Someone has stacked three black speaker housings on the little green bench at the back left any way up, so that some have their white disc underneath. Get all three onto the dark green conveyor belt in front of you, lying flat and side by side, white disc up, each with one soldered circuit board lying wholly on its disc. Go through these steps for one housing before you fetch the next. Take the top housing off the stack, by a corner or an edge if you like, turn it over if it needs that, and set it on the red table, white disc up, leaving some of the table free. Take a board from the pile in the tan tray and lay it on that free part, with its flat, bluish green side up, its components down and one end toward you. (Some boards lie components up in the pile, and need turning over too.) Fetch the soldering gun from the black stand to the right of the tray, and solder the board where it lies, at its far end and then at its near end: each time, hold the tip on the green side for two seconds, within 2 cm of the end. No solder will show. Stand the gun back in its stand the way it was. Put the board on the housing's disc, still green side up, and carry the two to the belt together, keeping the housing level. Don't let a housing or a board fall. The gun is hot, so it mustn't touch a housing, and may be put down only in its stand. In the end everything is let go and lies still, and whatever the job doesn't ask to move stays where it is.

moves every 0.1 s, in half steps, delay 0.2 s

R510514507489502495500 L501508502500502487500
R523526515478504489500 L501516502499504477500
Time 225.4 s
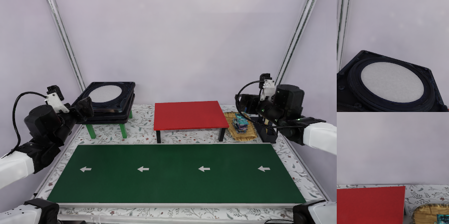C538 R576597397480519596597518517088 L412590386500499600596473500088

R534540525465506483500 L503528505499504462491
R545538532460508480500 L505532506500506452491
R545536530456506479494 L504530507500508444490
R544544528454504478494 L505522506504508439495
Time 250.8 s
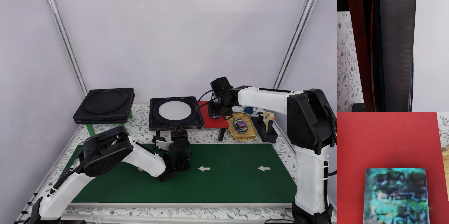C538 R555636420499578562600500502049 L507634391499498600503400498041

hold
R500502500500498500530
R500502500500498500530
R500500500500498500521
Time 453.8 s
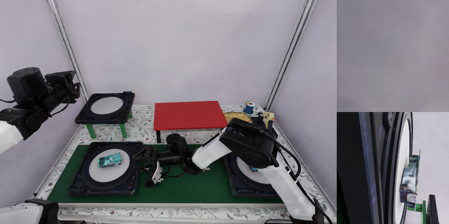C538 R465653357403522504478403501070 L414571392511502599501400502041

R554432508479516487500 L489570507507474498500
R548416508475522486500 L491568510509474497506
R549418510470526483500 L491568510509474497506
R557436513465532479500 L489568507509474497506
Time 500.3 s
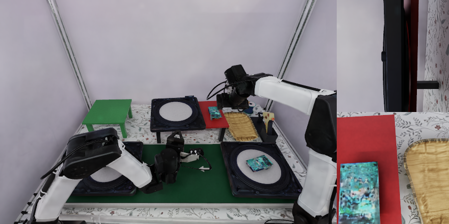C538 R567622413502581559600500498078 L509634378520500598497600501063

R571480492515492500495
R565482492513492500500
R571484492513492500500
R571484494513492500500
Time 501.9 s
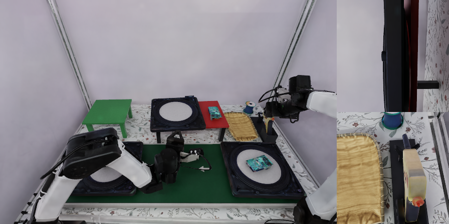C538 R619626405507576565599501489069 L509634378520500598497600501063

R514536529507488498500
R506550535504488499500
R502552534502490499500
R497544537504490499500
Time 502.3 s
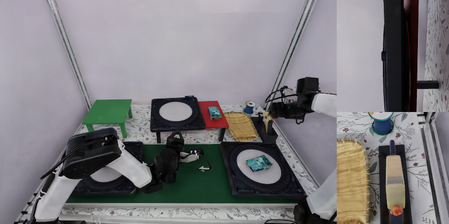C538 R624629407507574567599500490069 L509634378520500598497600501063

R497538537504492499500
R495536538504492499500
R497536539504492499500
R496532541505492497500
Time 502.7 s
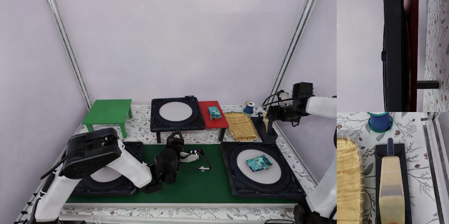C538 R625637411506574567600501490069 L509634378520500598497600501063

R494516534507492498500
R494510536509492498500
R493502538509492497500
R492504539509492498500
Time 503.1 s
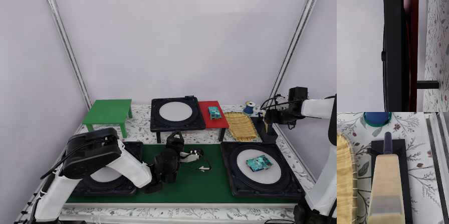C538 R626643414506575565600501490069 L509634378520500598497600501063

R490500534507492498500
R490494534507492498500
R490490534509494497500
R492492535509494497500
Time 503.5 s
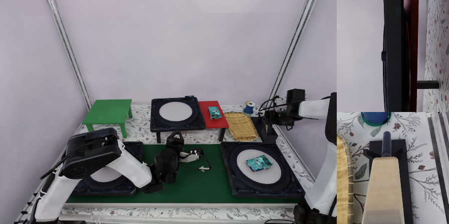C538 R626646416506576565600501491069 L509634378520500598497600501063

R492498535507494498500
R494500534507494498500
R495492530507494498500
R493488525509494498500
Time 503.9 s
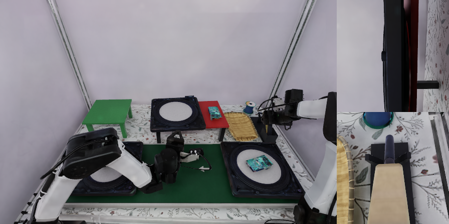C538 R626647418505575566600501491069 L509634378520500598497600501063

R493484523509494498500
R493484523509494498500
R492484521507494498500
R492486521507494498500
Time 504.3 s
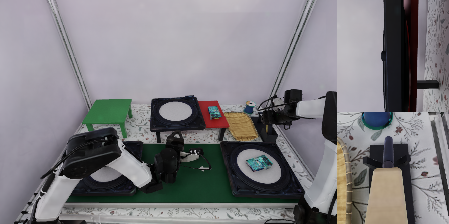C538 R626648419505575566600501491069 L509634378520500598497600501063

R492488519507494498500
R492492512504496499500
R494498505
hold
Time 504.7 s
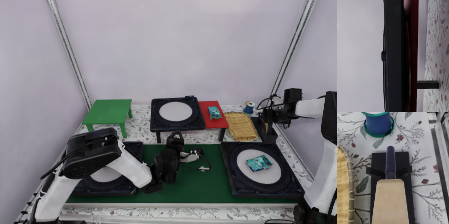C538 R626646421505573568600500492069 L509634378520500598497600501063

hold
hold
hold
R500500500500500500460
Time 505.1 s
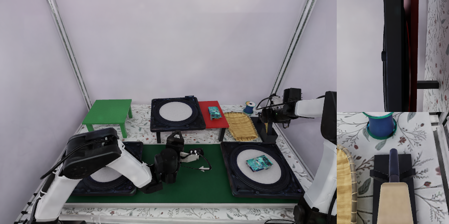C538 R625646421504573569600500493069 L509634378520500598497600501063

R500500500500500500460
R500500500500500500460
R500500500500500500470
R500500500500500500477
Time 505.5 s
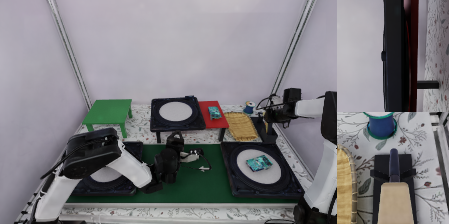C538 R625646421504573569600500493027 L509634378520500598497600501063

R500500500500500500480
R500500500500500500480
R500500500500500500480
R500478500
R500456500
R500430500
R500408500
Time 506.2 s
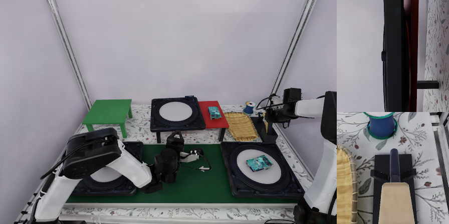C538 R625646421504573568600501493021 L509634378520500598497600501063

R501392496
R498382491
R498372487
R498368487
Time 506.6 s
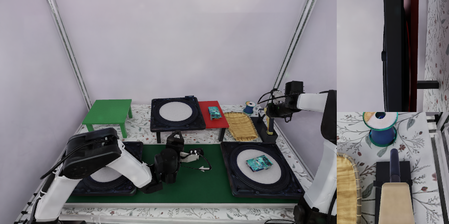C538 R625639423504574567600501493021 L509634378520500598497600501063

R489372482
R478378477
R452396467498498499490
R430410460
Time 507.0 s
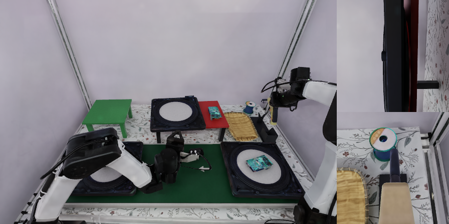C538 R625624424504573568600501494021 L509634378520500598497600501063

R446432463
R443446460498504501490
R447450461499508502490
R460452467502510501490
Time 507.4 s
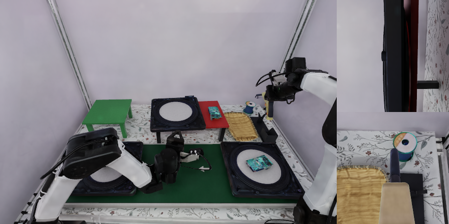C538 R614616422499575566600501500021 L509634378520500598497600501063

R446446465504508501490
R440444463504508501490
R456452466504510501490
R450454464502510501490
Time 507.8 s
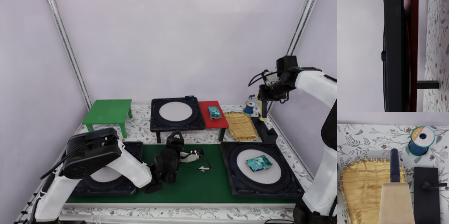C538 R605614419498577564600502502021 L509634378520500598497600501063

R448454464502510501490
R462456468502512499490
R452450467504510499490
R450444466506510500490
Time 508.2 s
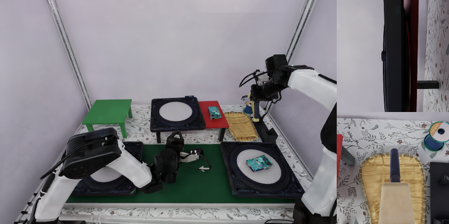C538 R594613416496579562600502504021 L509634378520500598497600501063

R467446471506512500490
R459448469506512500490
R455450468506512502490
R448456466504512499490
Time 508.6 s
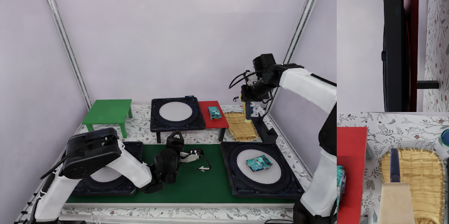C538 R583611413495580560600502506021 L509634378520500598497600501063

R439458465504510501490
R445462467504512501490
R456470472504514501490
R479476479504516499490
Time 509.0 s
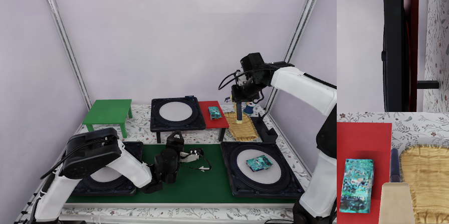C538 R569609409493580559600503509021 L509634378520500598497600501063

R486482483504516499490
R491484487503516497490
R491486487503514497490
R493486489503512497490
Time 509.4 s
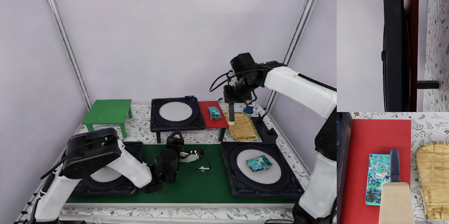C538 R562608407492580559600504508021 L509634378520500598497600501063

R498492493503512497490
R504494495503514497490
R503492497503514497490
R501492496503512497490
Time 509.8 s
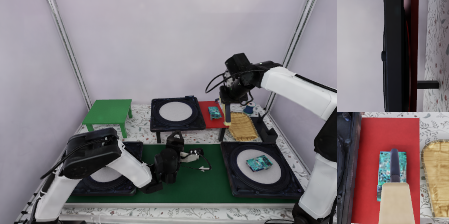C538 R558608405492580559600504508021 L509634378520500598497600501063

R501492496503512497490
R503492497503512497490
R509490497503512497490
R515490500503512497490
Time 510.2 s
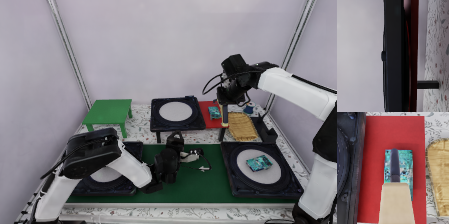C538 R555608404492580559600504508021 L509634378520500598497600501063

R518490501503512497490
R520488502503512497490
R518488501503512497490
R520488502503512497490
R518490501503510497490
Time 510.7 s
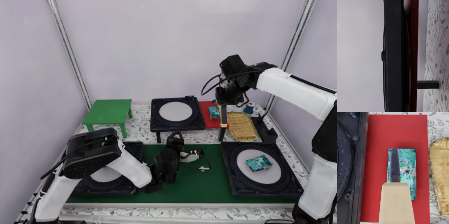C538 R554609404492580559600504508021 L509634378520500598497600501063

R513494500501508498490
R509496498
R504496499
hold
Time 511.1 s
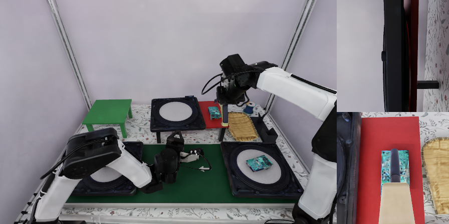C538 R556608404496580560600503503021 L509634378520500598497600501063

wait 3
R499510502498498499490
R499520504497498497490
R496530507495498496490
R496538507493498496490
R496536507493498496490
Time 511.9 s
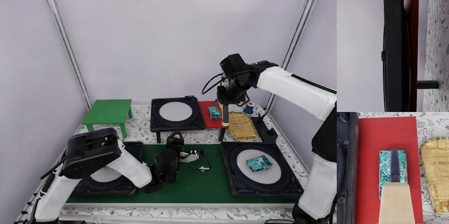C538 R556608404497580560600502502021 L509634378520500598497600501063

R496534507493498496490
R496530505495498496490
R496528505495498496490
R498526506495498496490
